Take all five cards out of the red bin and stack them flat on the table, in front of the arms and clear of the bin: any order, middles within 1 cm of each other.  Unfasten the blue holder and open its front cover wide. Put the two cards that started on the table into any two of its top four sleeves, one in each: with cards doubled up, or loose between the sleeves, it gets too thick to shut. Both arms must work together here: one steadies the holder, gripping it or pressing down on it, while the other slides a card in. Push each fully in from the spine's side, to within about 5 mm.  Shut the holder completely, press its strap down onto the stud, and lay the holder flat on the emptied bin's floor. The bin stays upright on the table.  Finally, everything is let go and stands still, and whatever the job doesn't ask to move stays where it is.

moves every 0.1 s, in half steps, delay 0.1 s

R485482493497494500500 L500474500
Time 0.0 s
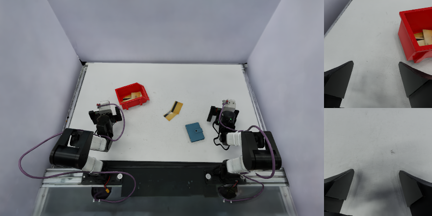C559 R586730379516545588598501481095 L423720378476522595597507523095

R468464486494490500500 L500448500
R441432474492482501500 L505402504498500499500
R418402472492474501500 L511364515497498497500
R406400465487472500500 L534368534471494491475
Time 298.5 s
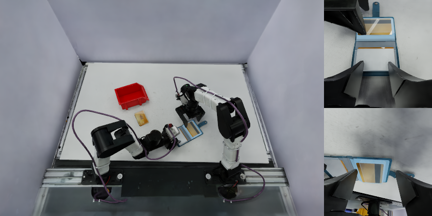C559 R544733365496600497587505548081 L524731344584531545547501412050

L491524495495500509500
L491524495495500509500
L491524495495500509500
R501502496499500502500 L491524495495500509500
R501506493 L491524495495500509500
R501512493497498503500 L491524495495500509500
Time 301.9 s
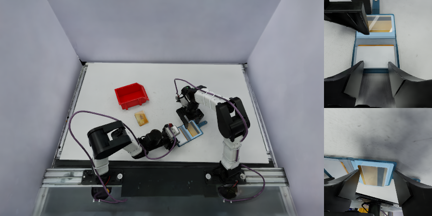C559 R543736362493600494587509549070 L523731343582536544547501412050

L506466502
L498456499505500491500
L484454491506500490500
L467458483506500490500
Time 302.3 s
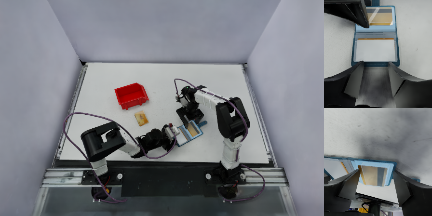C559 R543736362493600494587509549070 L520732342580542543547501412050

L458462478506500490500
R500500500498500506500 L482472490509500484500
R500498500492500512500 L497490500510500482500
R498494499490500518500 L512488508510500482500
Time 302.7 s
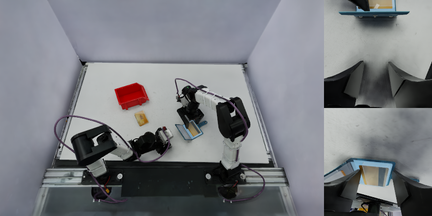C559 R543736363492599493587510549065 L512733337579543543547501412050

R498494499488500524500 L513488509508500488500
R498494499486498522500 L510486506504500493500
R498494499486498522500 L507490504
R497496497490496515500 L506490505
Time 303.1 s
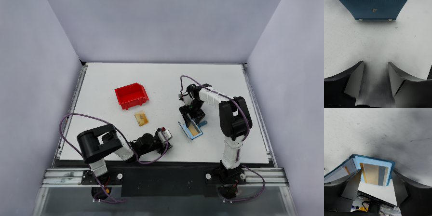C559 R544734363480597489586523546065 L513733338581538544547501412050

R495498496494496508500 L506490505
R495500496496496502500 L507490504
R497500497 L506490505
R497500497 L506490505
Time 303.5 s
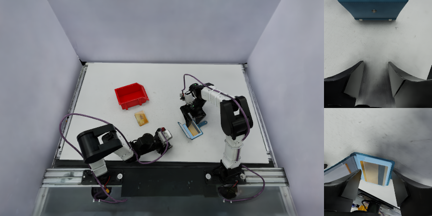C559 R544734363476596487584528546065 L513733338581538544547501412050

R497500497 L506490505
R497502497 L506490505
R496500499 L506490505
R496500499 L506490505
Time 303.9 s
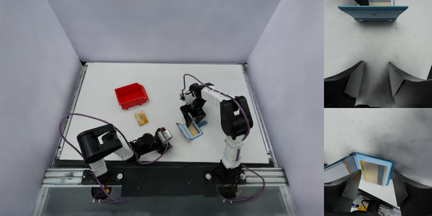C559 R544734363476596487584528546065 L513733338581538544547501412050

R497502497 L506490505
R497500497 L506490505
R497500497 L506490505
R496500499 L506490505
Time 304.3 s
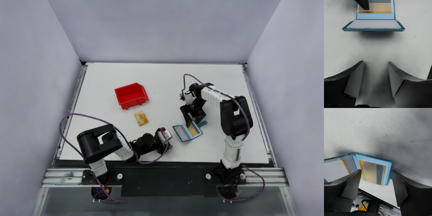C559 R544734363476596486584528546065 L513733338581538544547501412050

R497502497 L506490505
R497502497 L506490505
R496500499 L506490505
R496500499 L506490505
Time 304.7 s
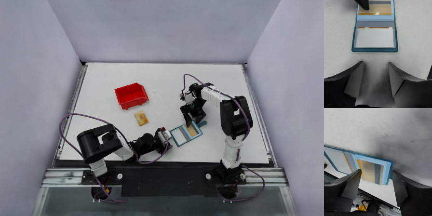C559 R544734363476596486584528546065 L513733338581538544547501412050

R496500499 L506490505
R497502497 L506490505
R494498498501498493516 L506488505
R493496496505500485516 L506486505
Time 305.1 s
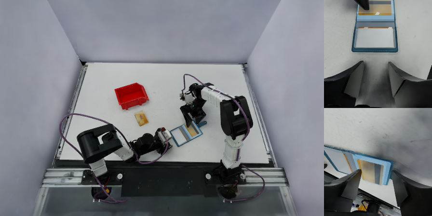C559 R544734363475596486584528546066 L513733338581538544547501412050

R491494498507500480512 L506486505
R499496502512502471500 L506484505
R499492502513504469500 L506484505
R499486502516506469500 L506484505
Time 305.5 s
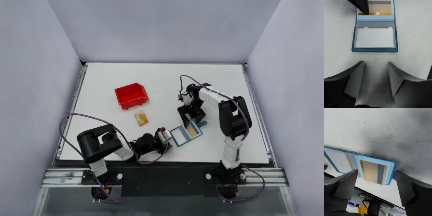C559 R543734362481597488585522548080 L513733338581538544547501412050

R500484500512506476500 L506484505
R498482499507506485500 L506484505
R498480499505506491500 L506484505
R497480497505506494500 L506484505
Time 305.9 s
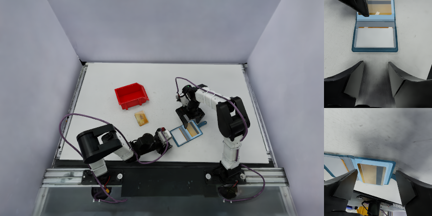C559 R543735363491599492586512549080 L513733338581539544547501412050

R495480496504506495500 L509484505
R495480496503504497500 L509486505504500495500
R493480496 L509484505504500495500
R493480499 L509486505504500495500
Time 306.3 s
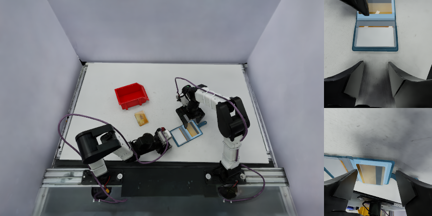C559 R543735363492599492587510547080 L512733338581539544547501412050

R496480502 L510486503504500495500
R497480503 L510486503504500495500
R498484506 L510486503504500495500
R498488506 L509486505504500495500
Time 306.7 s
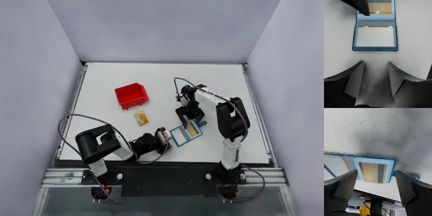C559 R543734362493599493588510547080 L512733338581539544547501412050

R498496506 L509486505504500495500
L507486504504500495500
L507486504504500495500
L507488504502500494500
